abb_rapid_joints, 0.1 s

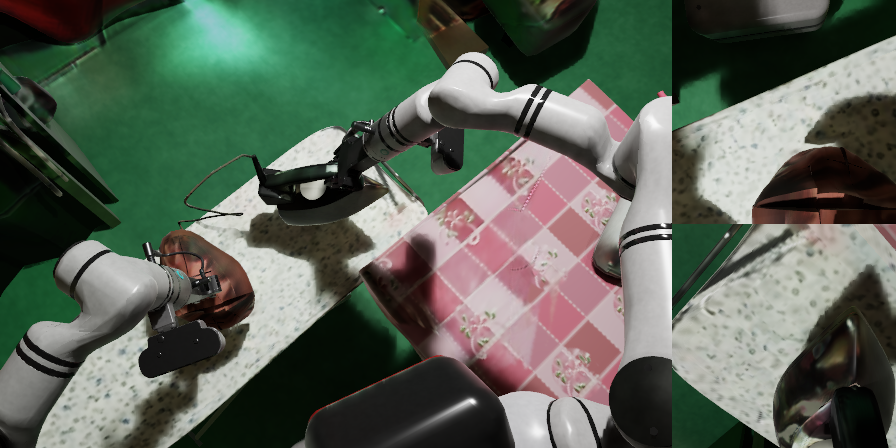R joints 59 73 -134 -67 -81 -56 -34, 458 -121 210, 24 42 -87, -88 48 -1, 26. L joints -55 -82 117 92 109 91 -53, 356 145 207, 12 -12 -99, 10 99 -11, 21. Camera 119 26 1038, 29 -13 -95, -41 -91 0
T_ROB_R: MoveAbsJ [59.0,73.5,-133.8,-67.1,-80.6,-55.6,-34.1], vmax, fine, tool0;
T_ROB_R: g_MoveTo 25.7;
T_ROB_L: MoveAbsJ [-55.4,-82.1,116.7,92.1,109.4,91.2,-52.5], vmax, fine, tool0;
T_ROB_L: g_MoveTo 21.5;

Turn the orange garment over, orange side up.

T_ROB_R: g_MoveTo 0.0;
T_ROB_L: MoveAbsJ [-53.0,-80.9,117.2,95.7,110.7,87.6,-45.8], vmax, fine, tool0;
T_ROB_L: g_MoveTo 0.0;
